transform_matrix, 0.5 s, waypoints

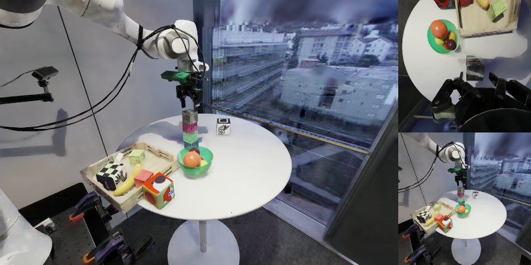R 674 79 227, 0 0 -100, -8 100 0, 77. Camera 181 -491 502, 61 63 -47, 71 -70 -1
matrix: -0.997 -0.082 0.002 0.674 -0.082 0.997 0.002 0.079 -0.002 0.002 -1.000 0.227; gripper: 0.077

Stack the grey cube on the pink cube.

matrix: -0.997 -0.082 -0.004 0.604 -0.082 0.997 0.003 0.072 0.003 0.003 -1.000 0.278; gripper: 0.076
